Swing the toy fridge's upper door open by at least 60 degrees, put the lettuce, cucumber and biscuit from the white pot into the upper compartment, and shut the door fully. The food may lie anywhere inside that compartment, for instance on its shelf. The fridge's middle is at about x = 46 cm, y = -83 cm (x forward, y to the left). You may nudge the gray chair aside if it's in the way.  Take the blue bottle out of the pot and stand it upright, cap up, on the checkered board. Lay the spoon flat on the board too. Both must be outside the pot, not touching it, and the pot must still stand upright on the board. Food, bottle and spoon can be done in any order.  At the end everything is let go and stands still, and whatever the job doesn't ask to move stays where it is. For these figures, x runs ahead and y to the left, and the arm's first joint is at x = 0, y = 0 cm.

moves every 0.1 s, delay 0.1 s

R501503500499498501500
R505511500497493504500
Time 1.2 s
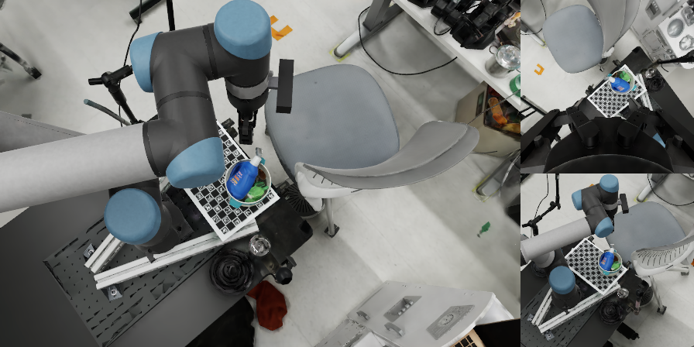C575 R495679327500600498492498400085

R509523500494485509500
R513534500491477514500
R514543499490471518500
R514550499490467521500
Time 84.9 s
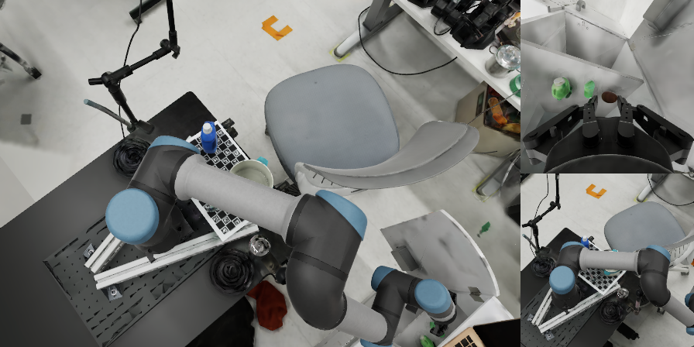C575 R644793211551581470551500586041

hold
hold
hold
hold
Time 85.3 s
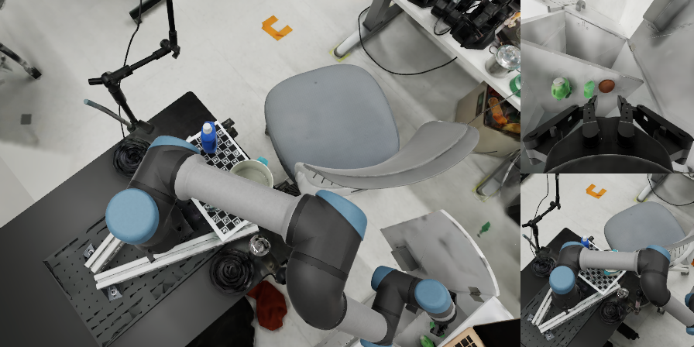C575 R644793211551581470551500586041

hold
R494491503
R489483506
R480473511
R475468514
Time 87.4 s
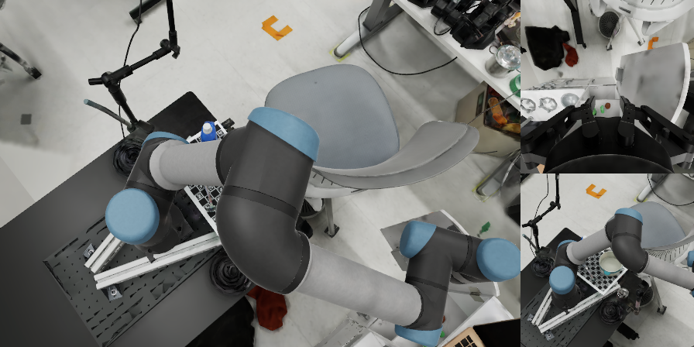C575 R616739249507600493582499557050

R547461528504505503500
R546461527504504503500
R539467523503504503500
R531474519502503502500
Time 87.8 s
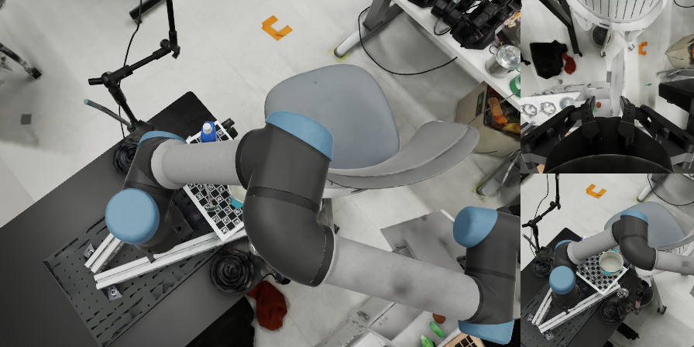C575 R632725258501600498586500551050

R516487510
R507494504
hold
hold
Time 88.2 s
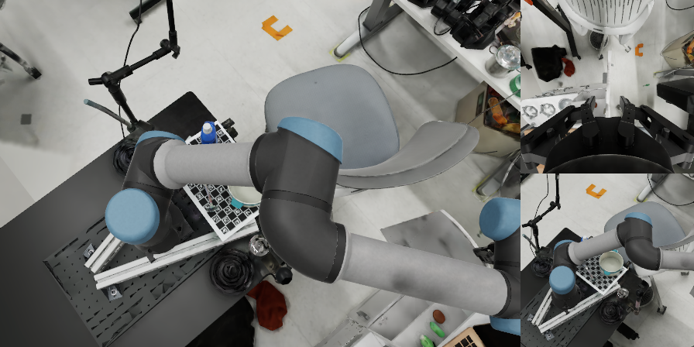C575 R638721262500600500587500550050

hold
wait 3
R500504500500500500482
R500510500500500500482
R500515500500500500483
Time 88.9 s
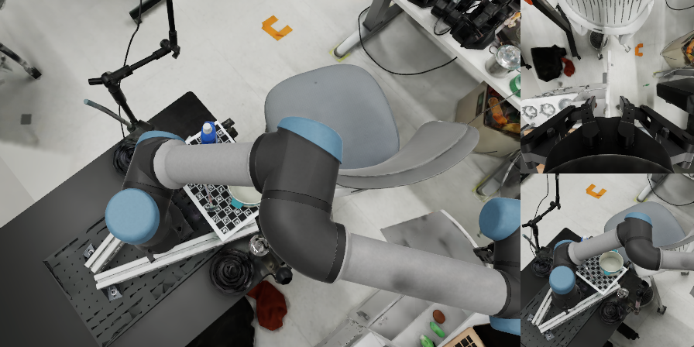C575 R638722262500600500587500550034

R500517500
R500518500
R500519500
R499520500
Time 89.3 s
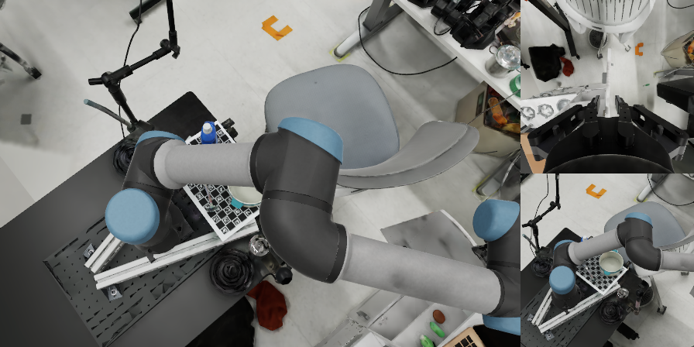C575 R638726262501600499587500550032

R499521500
R499521500
R499521500
R497519499
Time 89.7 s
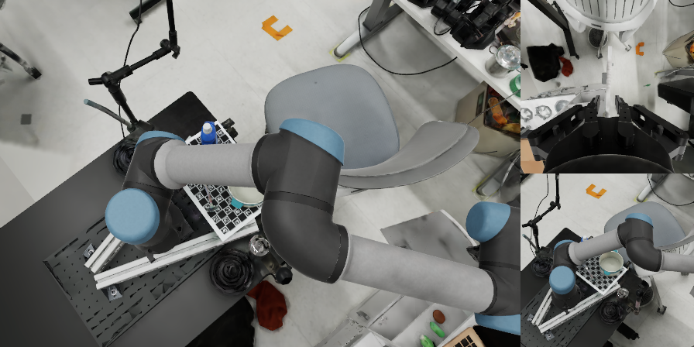C575 R638731262501600499587500550032

R496519498
R492513495501496501500
R488507492501493501500
R485503490500491500500
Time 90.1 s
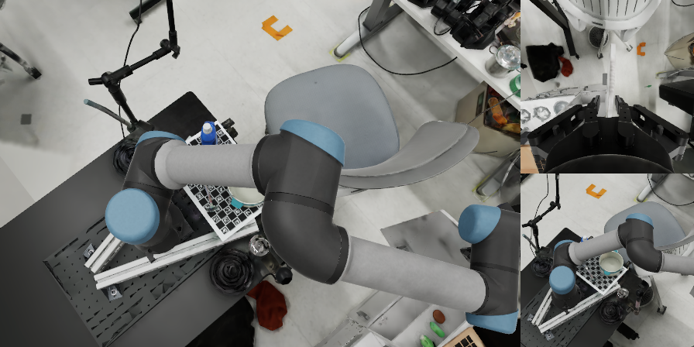C575 R636736261500600500586500552032

R485502490500491500500
R491501494500494500500
R492500493500492500500
R491499491500490500500
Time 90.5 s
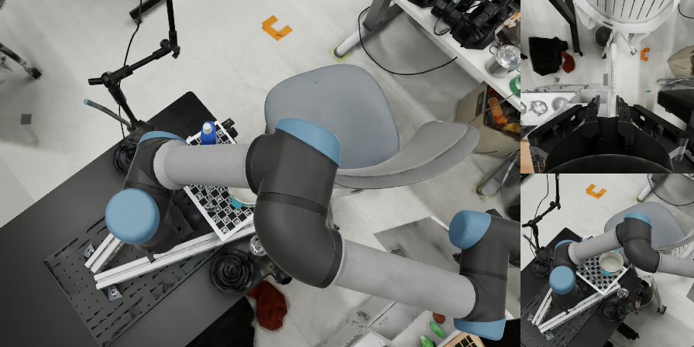C575 R632737259500600500580500560032

R488499488500487500500
R488499488500487500500
R489499487500487500500
R489499487500488500500
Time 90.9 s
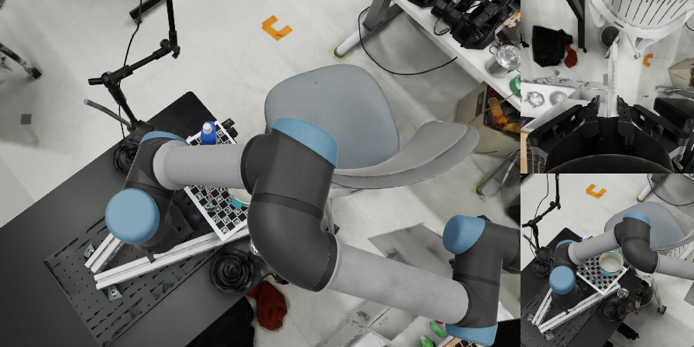C575 R628737255500600500570500571032

R490498486500488500500
R490499486499487500500
R491499486499487500500
R491499486500487500500
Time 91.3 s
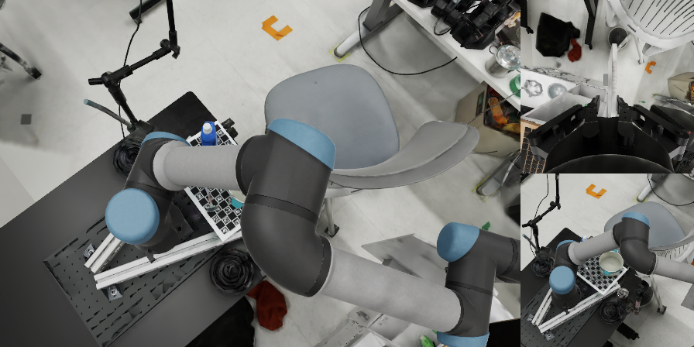C575 R624737251500600500558500582032

R492499485500487500500
R492499485500487500500
R493499484500488500500
R494499484500488500500
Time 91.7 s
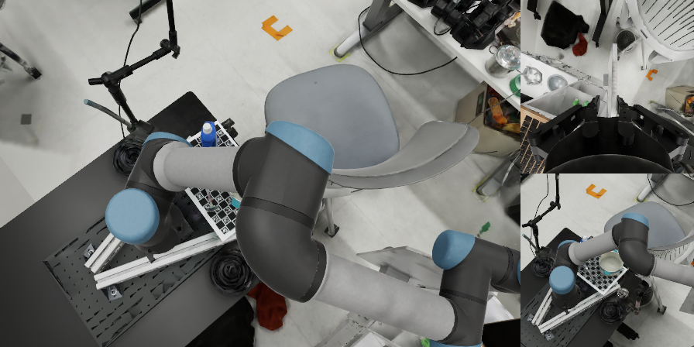C575 R621737246499600500544500590032

R495499484500488499500
R495499484500487499500
R495499483500487500500
R496499483500487500500
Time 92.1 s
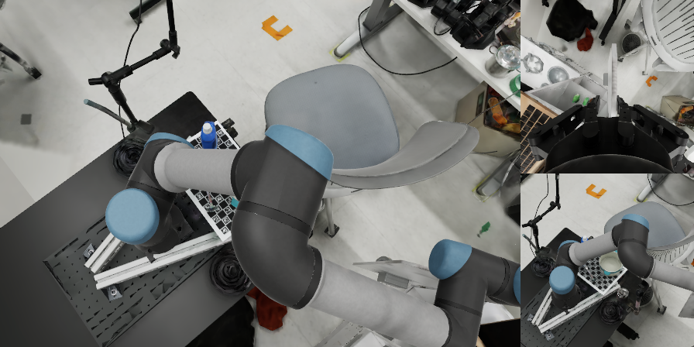C575 R619737241500600500530500596032

R497499483500487500500
R497500483500487500500
R498499483500488500500
R499500483500488500500
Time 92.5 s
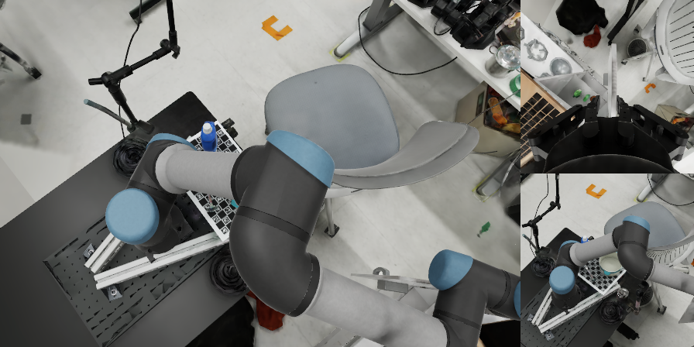C575 R618737235500600500512500599032

R500501483500487500500
R500502483500487501500
R501502483500487501500
R502502482500487500500
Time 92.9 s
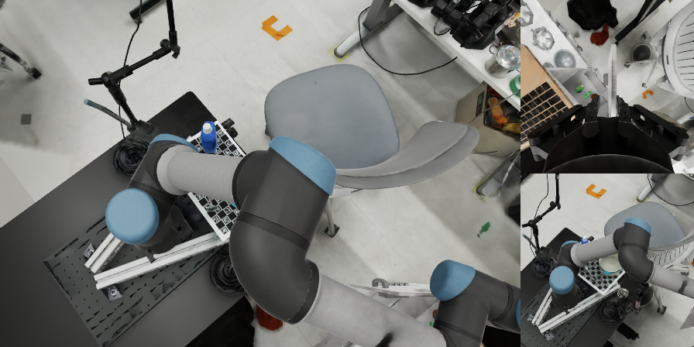C575 R618736230500600500498500600032

R502503483500487500500
R502504483500488500500
R503503483500488501500
R504503483500488501500
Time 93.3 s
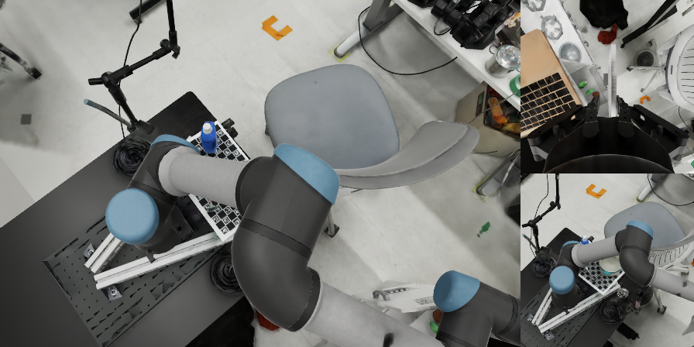C575 R619736224500600500482500598032

R505503483500487501500
R505504484500487500500
R505503484500487500500
R506503484500487500500
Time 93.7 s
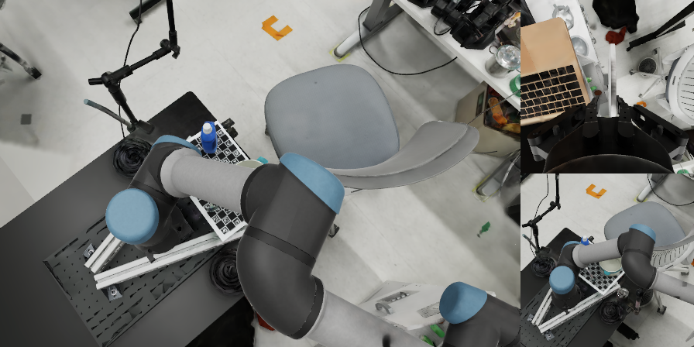C575 R620736219500600500467500594032

R508503484500487501500
R508504485500488501500
R507504487500489501500
R505504489500491500500
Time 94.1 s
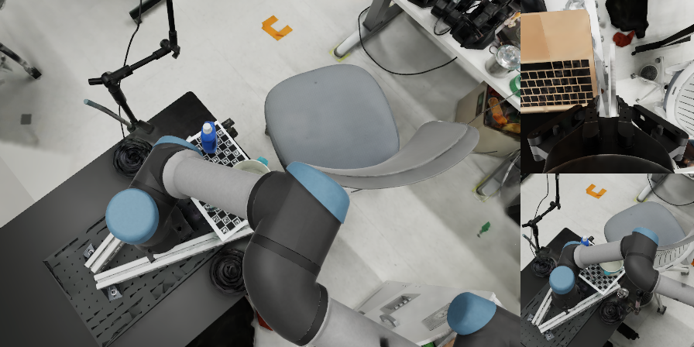C575 R623736214500600500452500588032

R505503491500493500500
R504504493500494500500
R503504494500496501500
R501504495
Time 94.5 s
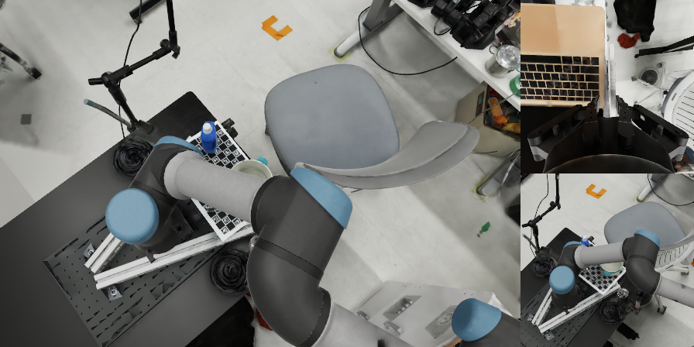C575 R625736211501600500445500583032

R501503496
R500503497
R500504498
R500504498
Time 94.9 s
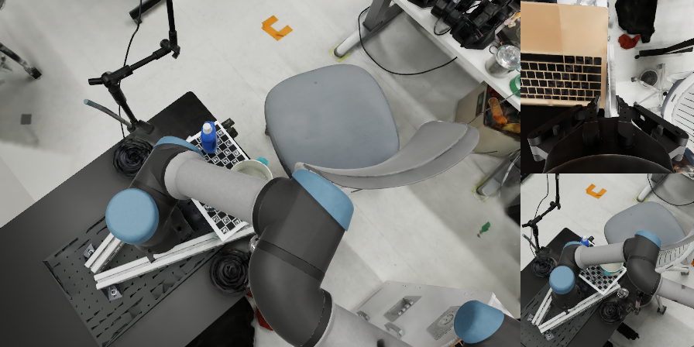C575 R625736210500600500444500583032

R498499501
R495494504
R494484506
R495477505
R498464504500500500540
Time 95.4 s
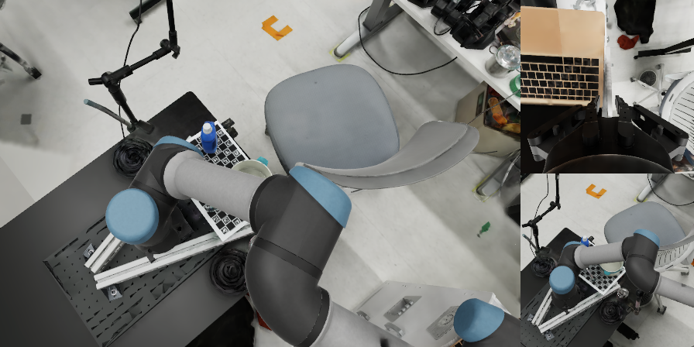C575 R624733212500600500444500583032

R499455502500500500540
R500454501500500500540
R500461501500500500539
R501477500500500499527
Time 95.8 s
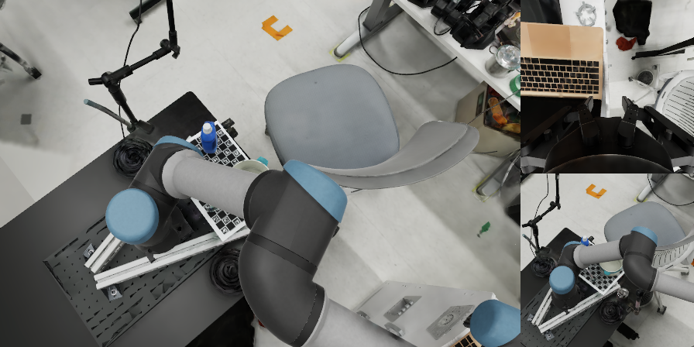C575 R623717213499600500444499583070

R501489500500500499515
R501497500
hold
hold
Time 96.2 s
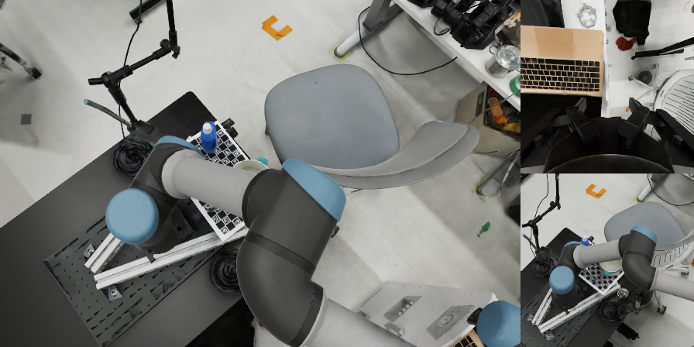C575 R623715213500600501444500583085

hold
hold
hold
hold
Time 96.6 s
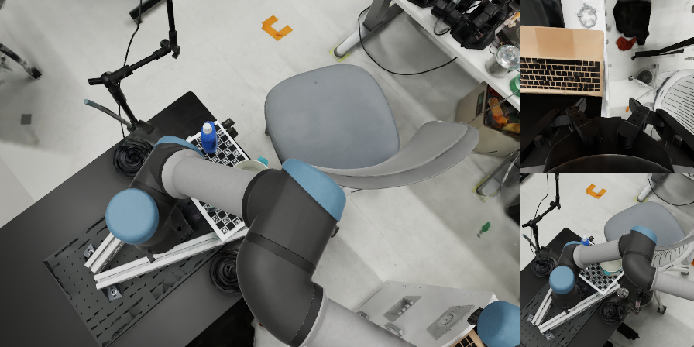C575 R623714213500600500444500583085

hold
hold
hold
hold
